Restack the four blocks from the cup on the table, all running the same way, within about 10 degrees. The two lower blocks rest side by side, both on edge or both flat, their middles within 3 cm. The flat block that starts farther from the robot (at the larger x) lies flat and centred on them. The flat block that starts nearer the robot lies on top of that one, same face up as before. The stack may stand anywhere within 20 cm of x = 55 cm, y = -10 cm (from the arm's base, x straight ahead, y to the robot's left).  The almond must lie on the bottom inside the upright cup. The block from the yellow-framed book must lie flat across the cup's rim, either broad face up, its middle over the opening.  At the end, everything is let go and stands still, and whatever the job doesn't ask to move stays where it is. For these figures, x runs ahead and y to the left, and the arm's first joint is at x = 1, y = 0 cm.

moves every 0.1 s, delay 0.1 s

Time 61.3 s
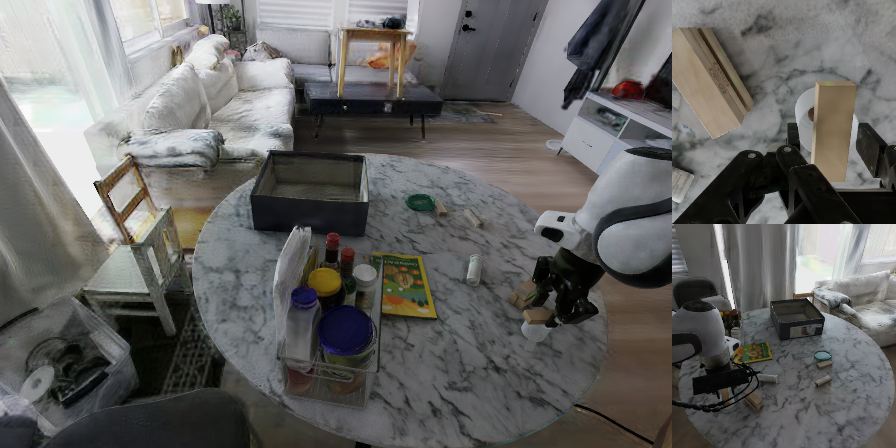C537 R611631355500600500506500400046e637481280

R502453497500501500534
R503452494499501499538
R503456493499501499529
R504470491499501499520
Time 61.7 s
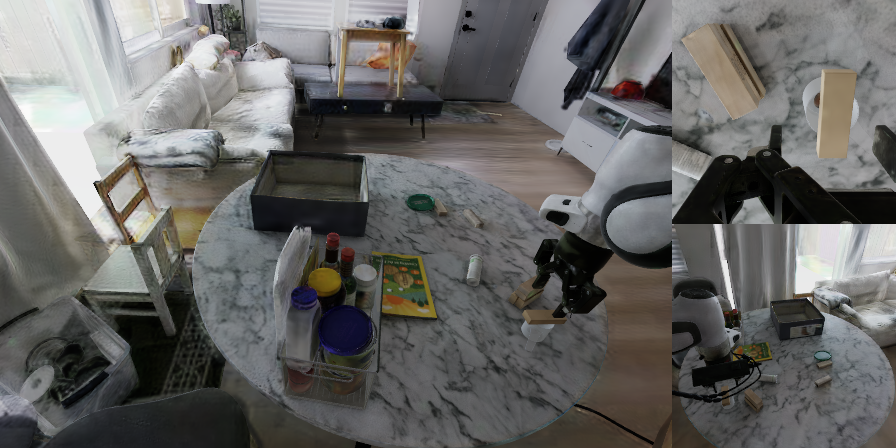C537 R610622357499600501506501400072e639479275

R504482491499501499510
R505491490
R505496490
R505497489
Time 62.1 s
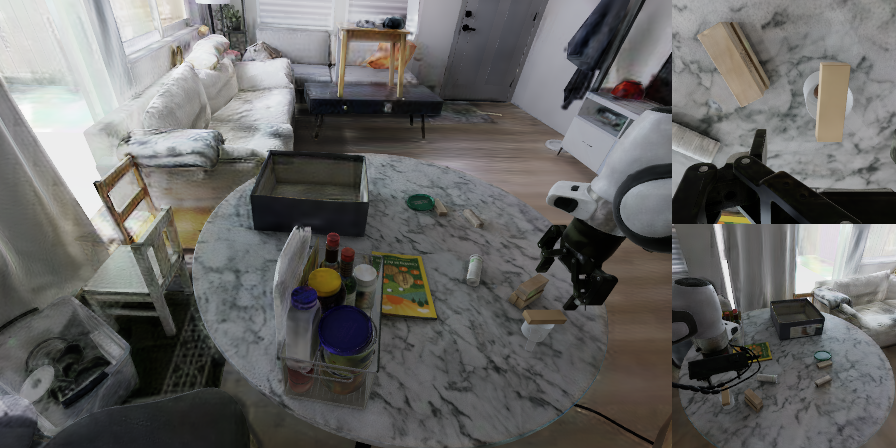C537 R610617358499600502506502400088e641478270

R505497489
R505496491
R504495494
R503496497
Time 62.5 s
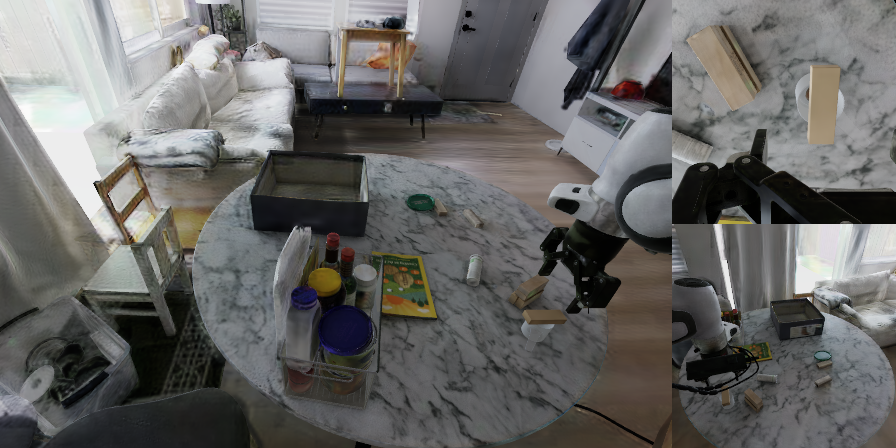C537 R611617355499600500505500400087e641477269

R502497499
hold
hold
hold
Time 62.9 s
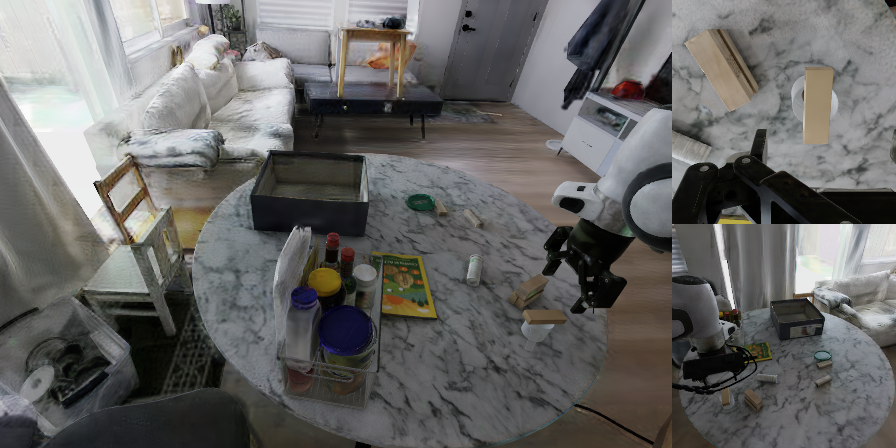C537 R611616355500600500505500400087e642477267

R500502501
R500502501
R500502501
R499502501
R499502501
R499502501
R499502501
R499502501
R499501501
R499501502
R499500502
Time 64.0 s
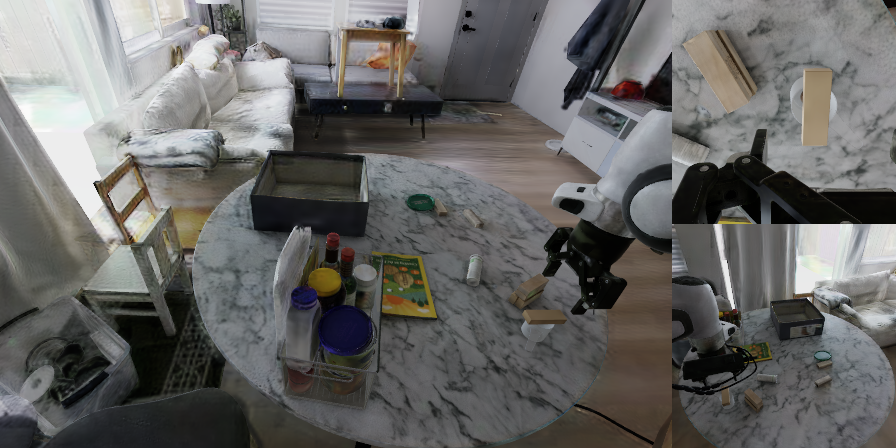C537 R611616354500600500505500400087e642477267

R499500502
R499500502
R499500502
R499500502
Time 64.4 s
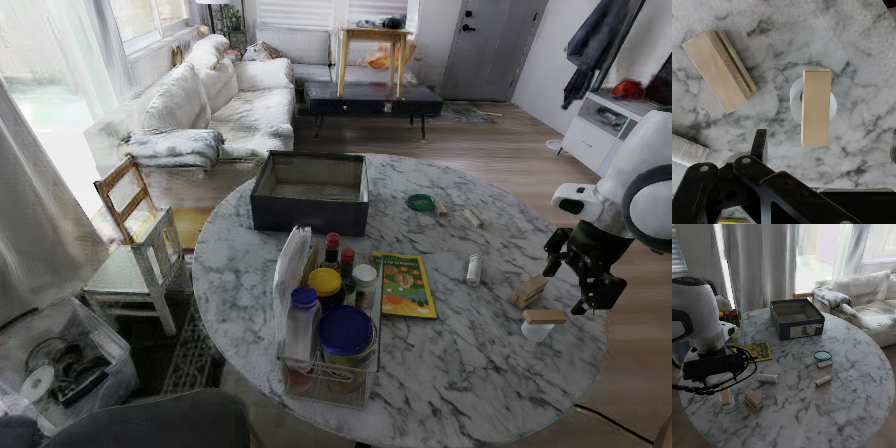C537 R611617354500600500505500400087e642477268

R499500502
R499500502
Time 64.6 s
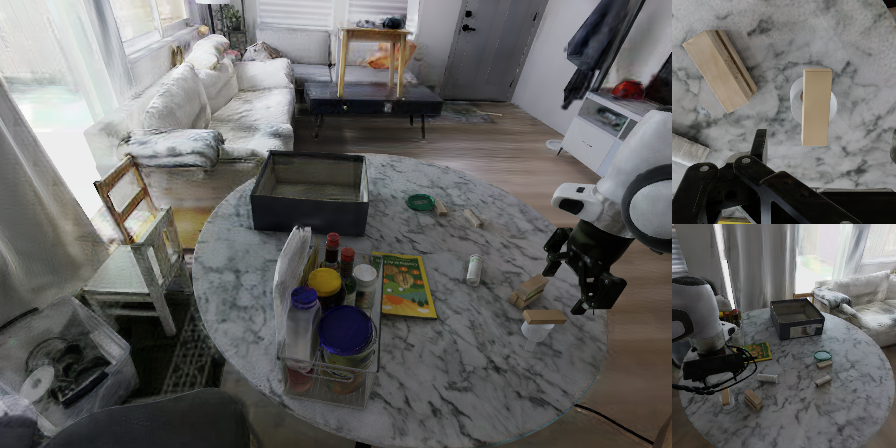C537 R611616354500600500505500400087e642477268

done
